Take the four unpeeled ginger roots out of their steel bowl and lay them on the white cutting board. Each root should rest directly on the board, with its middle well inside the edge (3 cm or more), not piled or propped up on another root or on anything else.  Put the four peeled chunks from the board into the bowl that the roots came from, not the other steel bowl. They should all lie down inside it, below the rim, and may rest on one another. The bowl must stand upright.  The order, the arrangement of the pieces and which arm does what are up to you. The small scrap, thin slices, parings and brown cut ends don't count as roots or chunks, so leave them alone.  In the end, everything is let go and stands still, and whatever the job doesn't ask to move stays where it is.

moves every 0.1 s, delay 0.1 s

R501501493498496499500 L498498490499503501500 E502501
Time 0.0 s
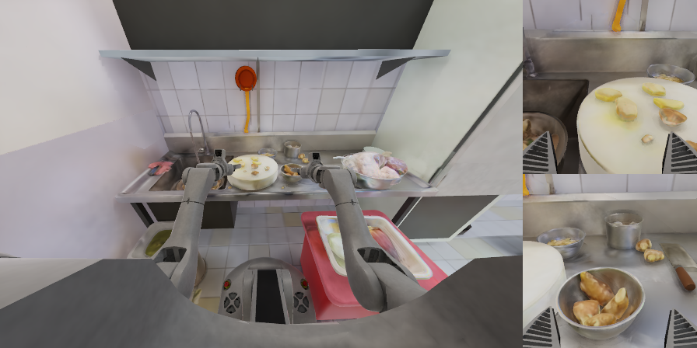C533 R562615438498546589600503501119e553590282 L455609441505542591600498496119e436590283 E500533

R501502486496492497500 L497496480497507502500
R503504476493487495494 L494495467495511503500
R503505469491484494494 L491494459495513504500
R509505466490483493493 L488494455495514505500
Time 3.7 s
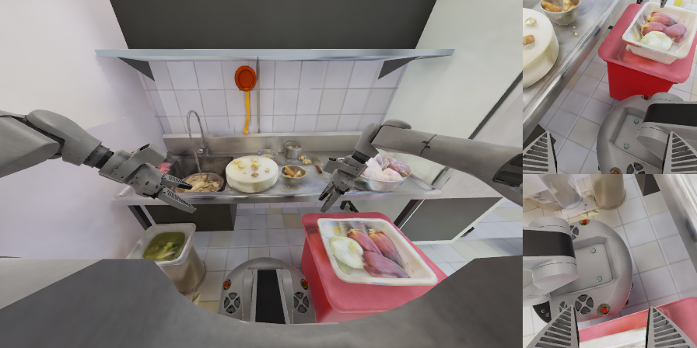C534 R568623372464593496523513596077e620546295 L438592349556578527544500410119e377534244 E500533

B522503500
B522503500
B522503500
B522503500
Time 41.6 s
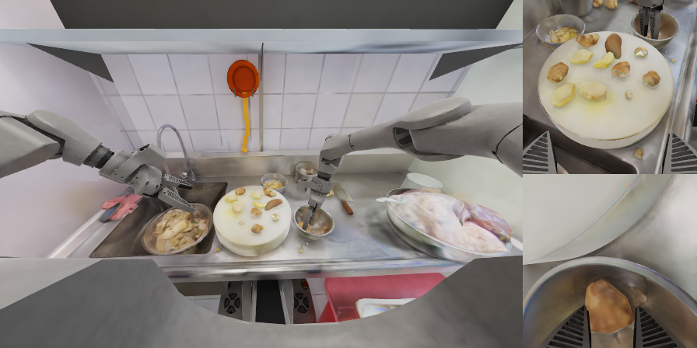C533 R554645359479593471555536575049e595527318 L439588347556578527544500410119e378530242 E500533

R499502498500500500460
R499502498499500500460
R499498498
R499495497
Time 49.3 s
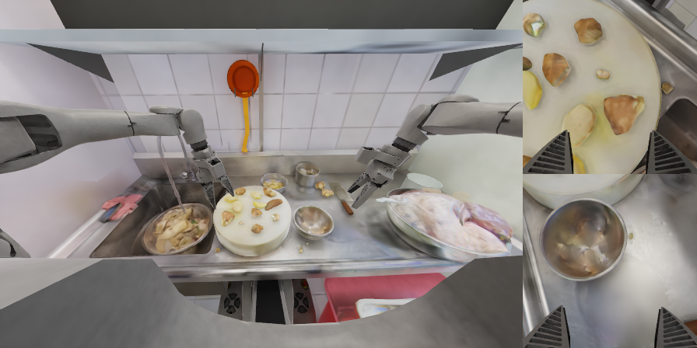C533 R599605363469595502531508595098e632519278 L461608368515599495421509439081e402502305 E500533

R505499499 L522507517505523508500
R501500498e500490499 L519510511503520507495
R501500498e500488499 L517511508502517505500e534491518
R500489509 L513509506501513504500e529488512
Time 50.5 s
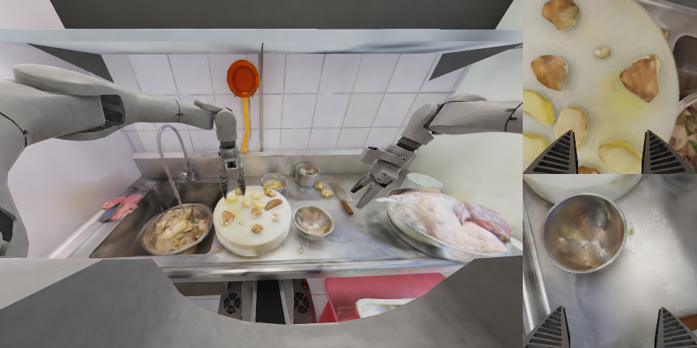C533 R600605363469595502531508595098e632517277 L469612376499600500404499472073e422496317 E500533

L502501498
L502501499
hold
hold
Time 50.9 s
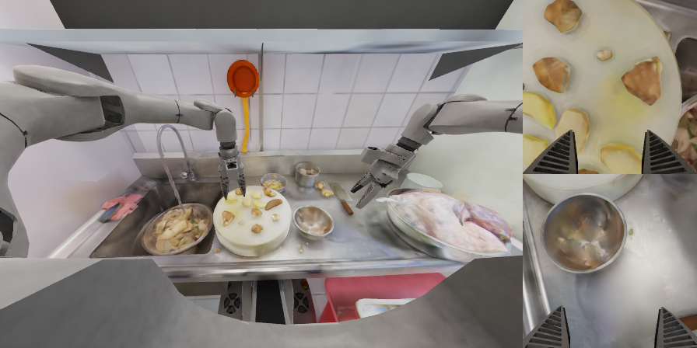C533 R600605363469595502531508595098e632517277 L470613376500600499404499472073e421495317 E500533

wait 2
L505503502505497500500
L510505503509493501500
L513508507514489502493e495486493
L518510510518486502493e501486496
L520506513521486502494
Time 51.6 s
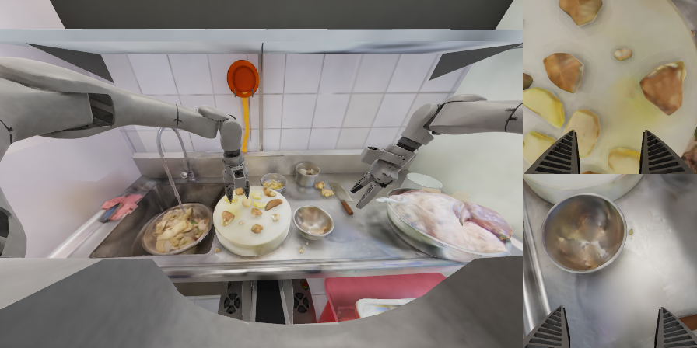C533 R600605363469595502531508595098e632517277 L476617377497599516409504459066e421494316 E500533

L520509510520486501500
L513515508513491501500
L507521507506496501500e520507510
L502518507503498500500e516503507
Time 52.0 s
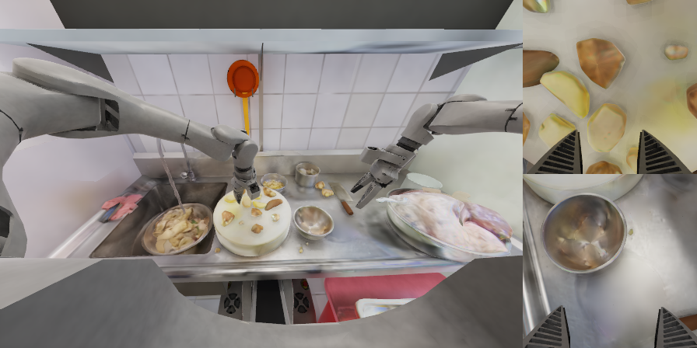C533 R600605363469595502531508595098e632517277 L481623381493594533415511449063e424495318 E500533

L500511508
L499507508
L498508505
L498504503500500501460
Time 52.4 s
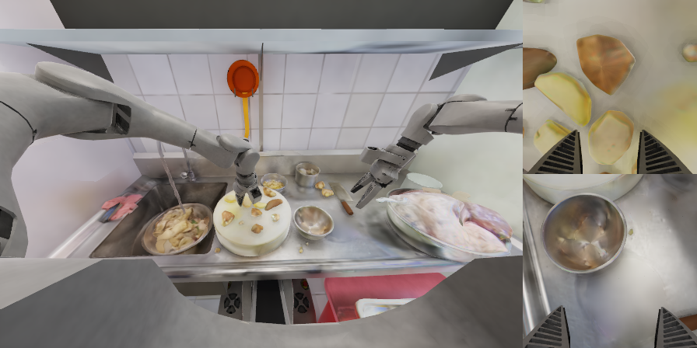C533 R600605363469595502531508595098e632517277 L482627383493594535415513448063e428496320 E500533

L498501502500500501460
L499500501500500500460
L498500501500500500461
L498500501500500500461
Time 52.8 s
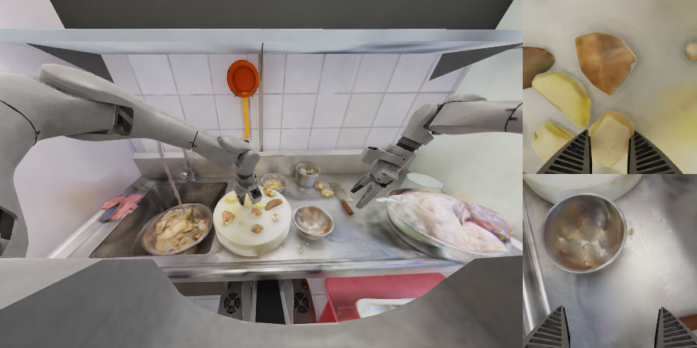C533 R600605363469595502531508595098e632517277 L482628383493594534415512448041e428497320 E500533

L499500501500500501461
L499497501
L499494500
L500488500
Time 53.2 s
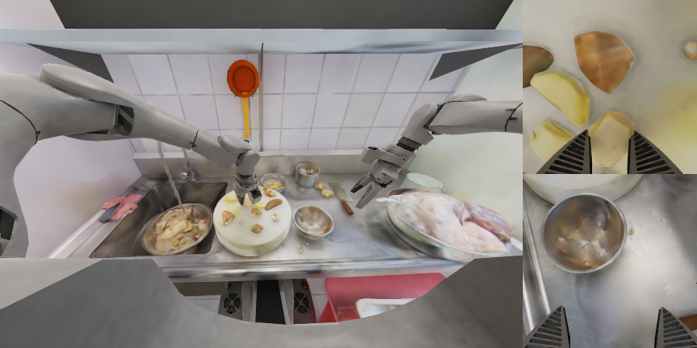C533 R600605363469595502531508595098e632517277 L481627383492593535415512448041e428496320 E500533

L501483499
L500476500
L500471500
L500475501e500478493
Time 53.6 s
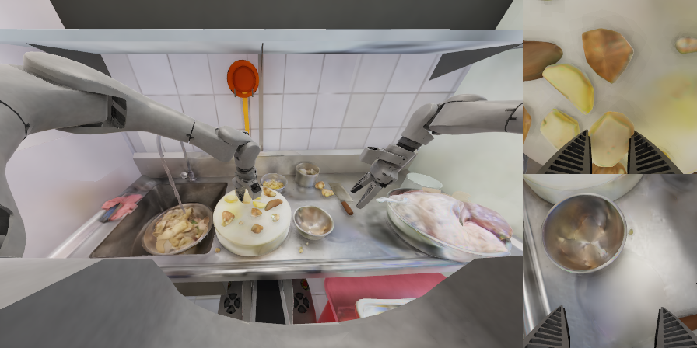C533 R600605363469595502531508595098e632517277 L481618383492594534415511448041e427492318 E500533

L500482501e502480494
L502488502
L502495500
hold
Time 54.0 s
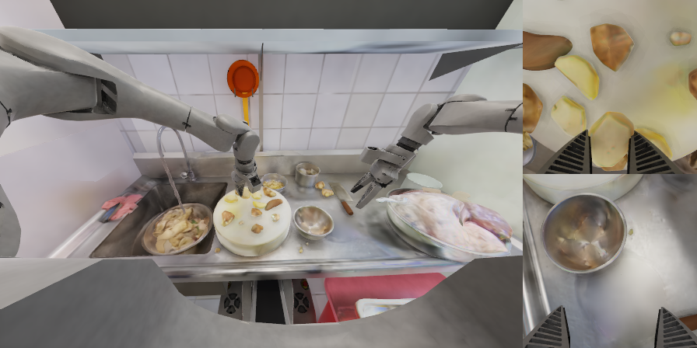C533 R600605363469595502531508595098e632517277 L481614383492593535415512448041e428487316 E500533

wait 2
L511501496500504500490
L521502493500508500490
L537503487500513500490
L548503484501517500490
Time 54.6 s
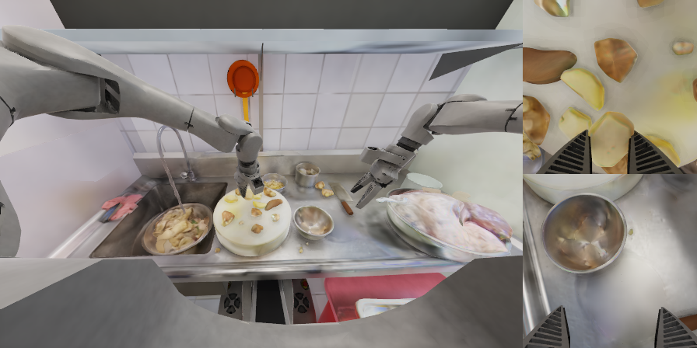C533 R600605363469595502531508595098e632517277 L489614381495594535411512456041e431487317 E500533

L557505480501521500490
L561505478500524500490
L562504477500524500490
L561504479500523500490
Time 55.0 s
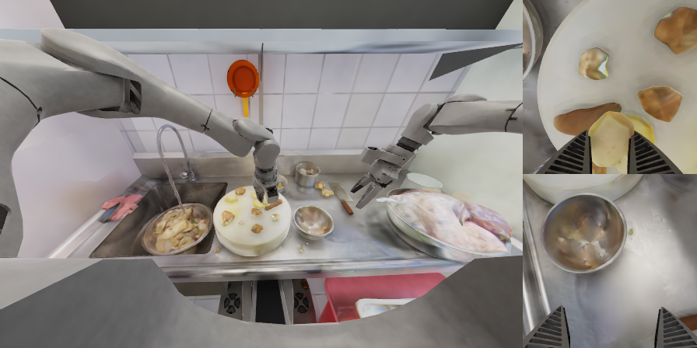C533 R600605363469595502531508595098e632517277 L513616372506594535402512486041e440487320 E500533

L562504479500523500490
L562504479500523500490
L560505479501524501490
L557506479501524501490
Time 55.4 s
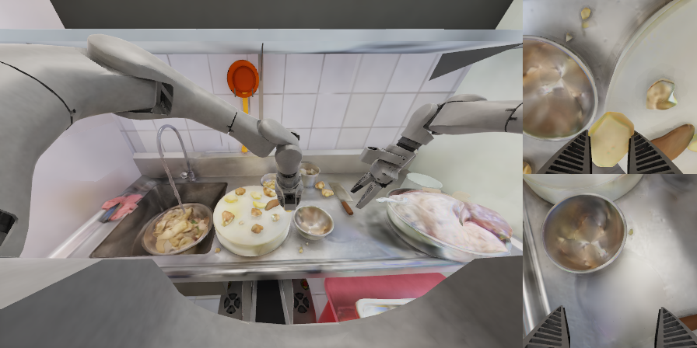C533 R600605363469595502531508595098e632517277 L537617364517593531402512518041e454489321 E500533

L557509479500522500490
L557512480500519500490
L543519484500514500490
L530525487500511500490e524524500
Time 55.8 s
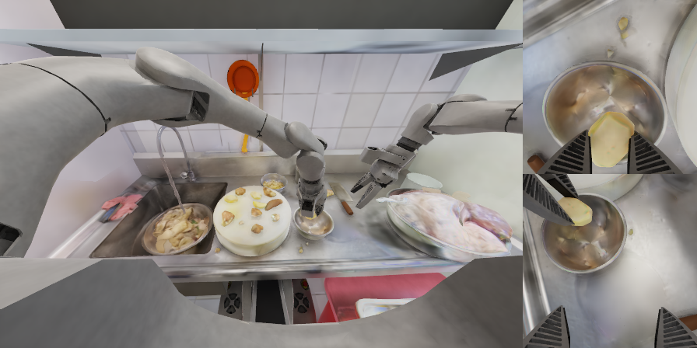C533 R600605363469595502531508595098e632517277 L559622356525593525411512543041e467494320 E500533

L515531494500506501490e514527502
L507534496
L502535498
L502534500
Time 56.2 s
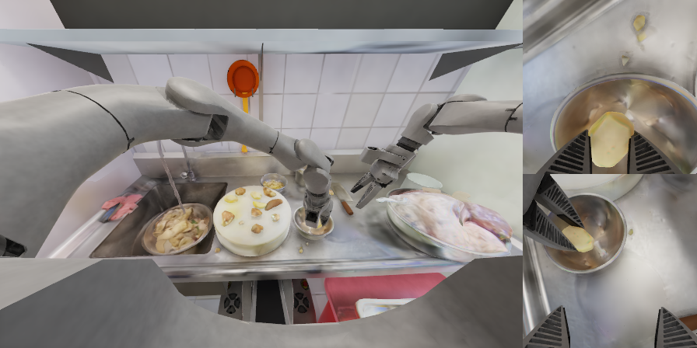C533 R600605363469595502531508595098e632517277 L562635354525594523413511548041e473503320 E500533

L502527502
L502522501
L502516502
L502513503
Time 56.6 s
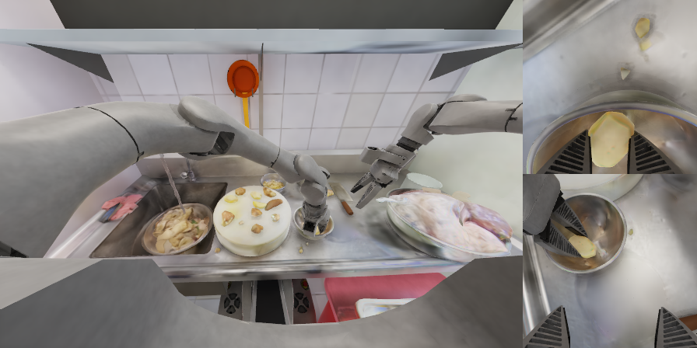C533 R600605363469595502531508595098e632517277 L562644354525594523413512548041e475510321 E500533

L502507504501499499514e497511502
L502502503501499499513e496507502
L499501502501499500512
L500500503
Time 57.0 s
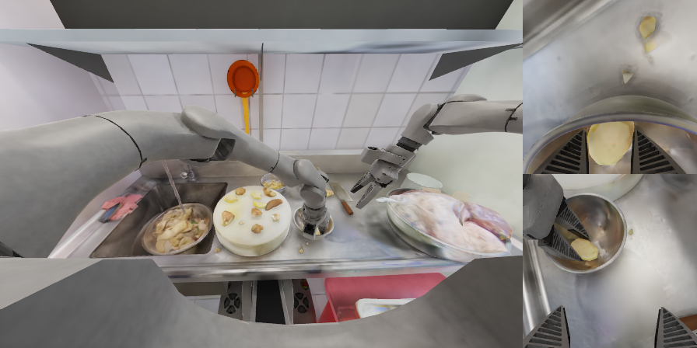C533 R600605363469595502531508595098e632517277 L562646354526594524413512547051e475512321 E500533

L500500503
L500500503
L500500503
hold
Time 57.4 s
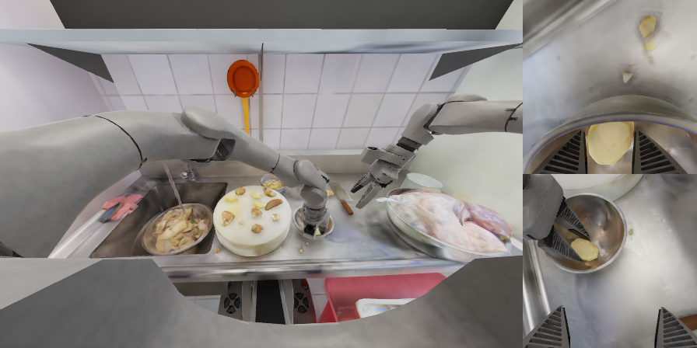C533 R600605363469595502531508595098e632517277 L563646354526594524413512547051e475512321 E500533

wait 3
L499490500
L498481498
L497466496
L495456495
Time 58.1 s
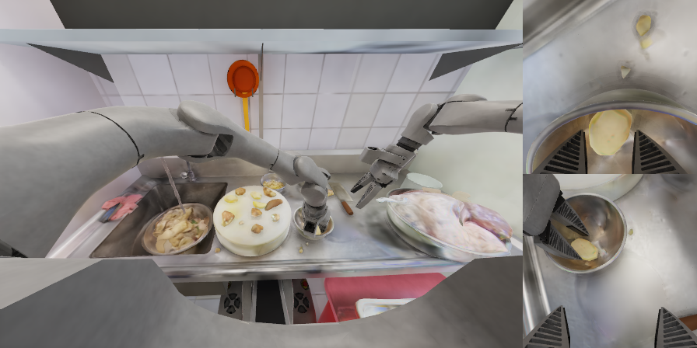C533 R600605363469595502531508595098e632517277 L562639354525594525413511548051e472507321 E500533

L485454500500502500500
L475458504500504500500
L457472512500508501500
L446484518501512501500
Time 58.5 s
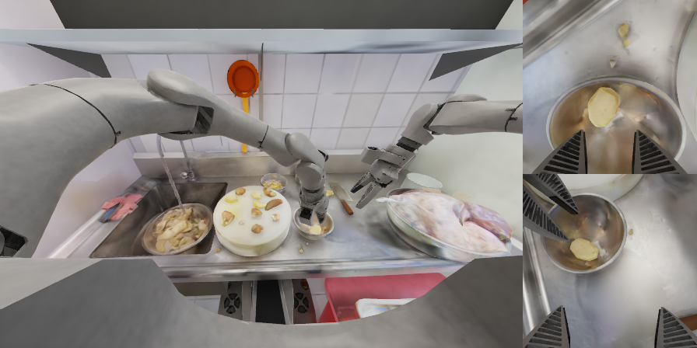C533 R600605363469595502531508595098e632517277 L553624355527593524416511553051e461496322 E500533

L438490522501513502505e447486500
L438490520501512501505e448489497
L436492519500512501505
L437491519500512501500
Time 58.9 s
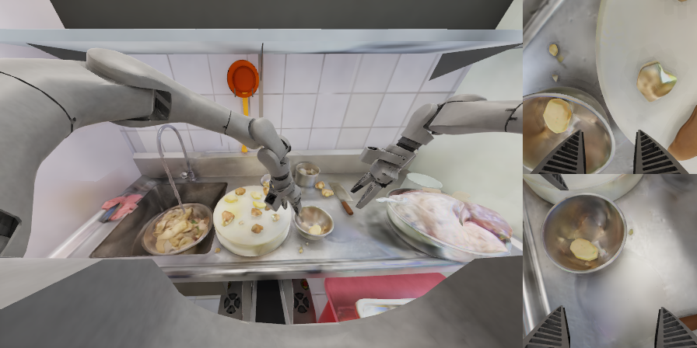C533 R600605363469595502531508595098e632517277 L528621365530593521428508568056e442491321 E500533

L438490520501512502500
L438491519501512502500
L438491519500512501500
L438491520500511501500e465498486
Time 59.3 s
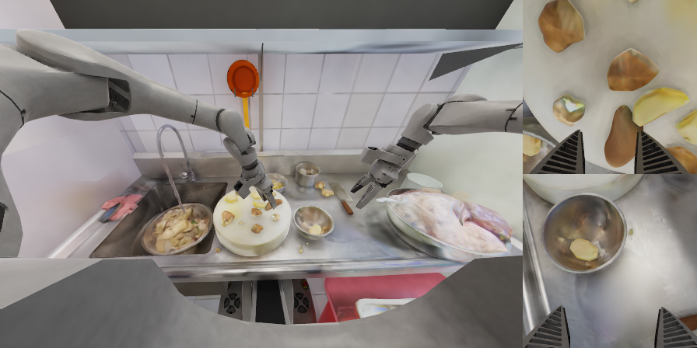C533 R600605363469595502531508595098e632517277 L504618373531593517442505582057e428487316 E500533

L438490521501511501506e468499486
L438491519501511501506
L440490521501511501505
L443488523501511500500
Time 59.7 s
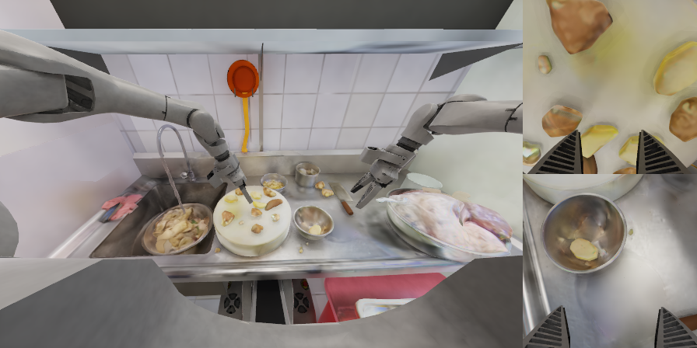C533 R600605363469595502531508595098e632517277 L478616381531594512458502591062e417487312 E500533

L450488521501510500500
L456489519502509500500
L470492514502507499500
L479494510501504499500
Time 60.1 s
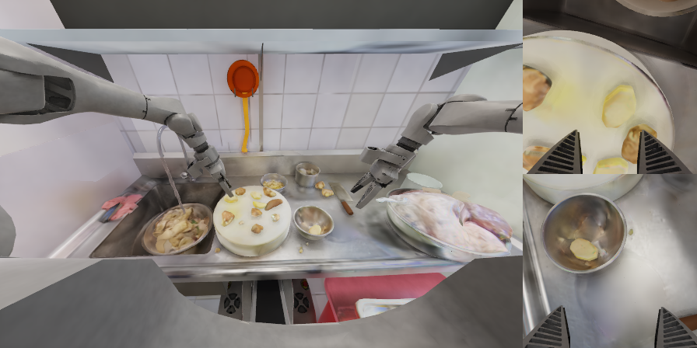C533 R600605363469595502531508595098e632517277 L460613388532594510471500596063e414487310 E500533

L490497504
L497499501
hold
hold
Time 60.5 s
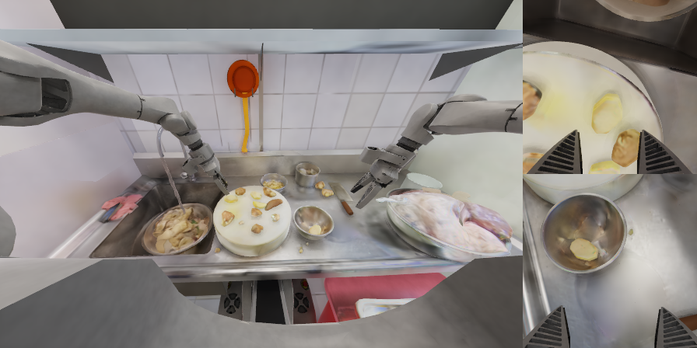C533 R600605363469595502531508595098e632517277 L457612389533594510472500596063e415487311 E500533

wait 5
L501507499499500504500
L503514499497500509500
L505521498496500512500
L507525498496500513500
L507526498498500508500
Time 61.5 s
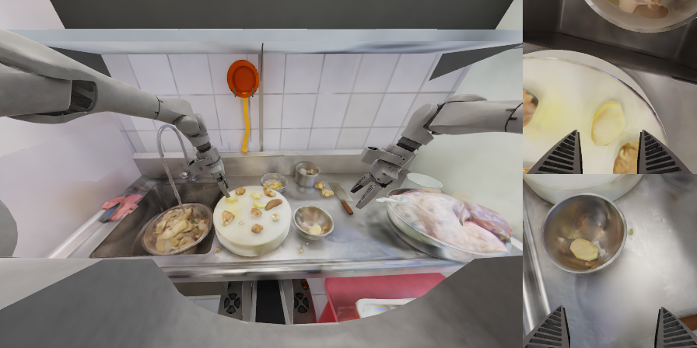C533 R600605363469595502531508595098e632517277 L458619389518598505472500596063e422489315 E500533

L507524499
L503519498
L503514499
L504509500
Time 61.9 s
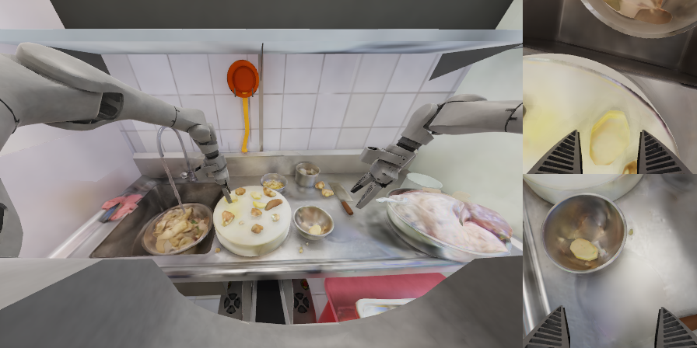C533 R600605363469595502531508595098e632517277 L459627389516599505472499596063e427492318 E500533

L504507500
L504503500500500499460
L503501499500500499460
L502500500500499499460e505498501
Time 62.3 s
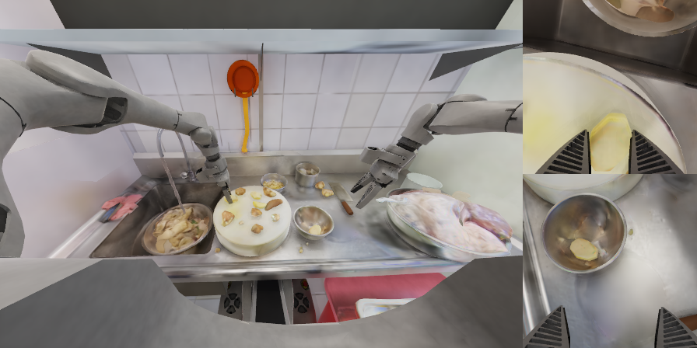C533 R600605363469595502531508595098e632517277 L460629389516599505473500596036e428494319 E500533

L502500500499499500465e505498501
L503499500500500500465
L500500499500500500465
L497498498
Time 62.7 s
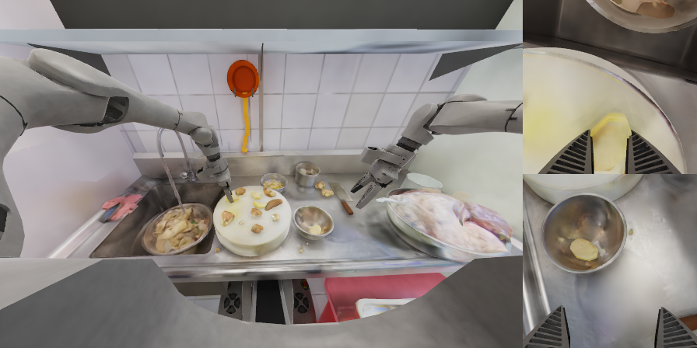C533 R600605363469595502531508595098e632517277 L461629389517598505472500596036e429493319 E500533

L499494500
L501487500
L500483500
L500476500
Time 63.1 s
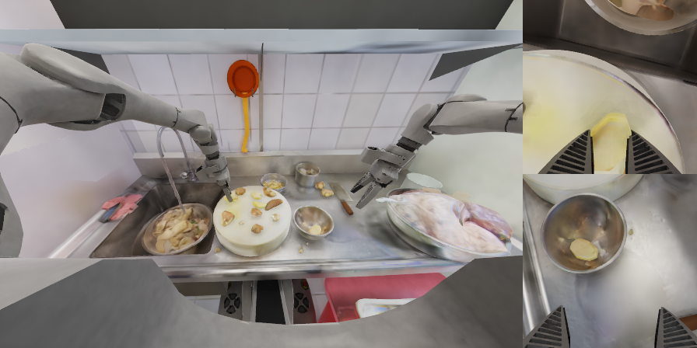C533 R600605363469595502531508595098e632517277 L460625389517598505472500596036e428491318 E500533

L500471500
L501475501e504483495
L501481501e505486496
L505488502
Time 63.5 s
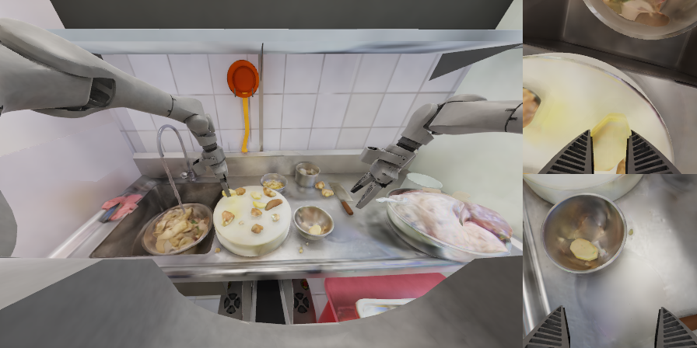C533 R600605363469595502531508595098e632517277 L459616389516599505472500596036e428486316 E500533

L505494501
L504498499
L504499499
L504499499
L504499499
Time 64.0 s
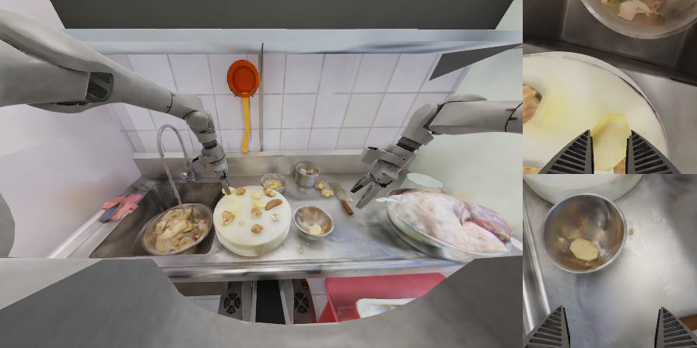C533 R600605363469595502531508595098e632517277 L460615389516599505472500596036e429485316 E500533

L503499499
L502499499
hold
hold
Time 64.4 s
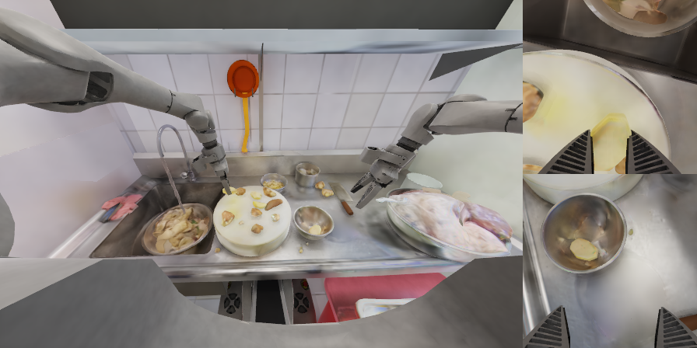C533 R600605363469595502531508595098e632517277 L460615389517599505472500596036e429484316 E500533

hold
L511501497500498500490
L521502494499495500490
L535504488498491500490
L546506484498488501490
L553508480498487501490
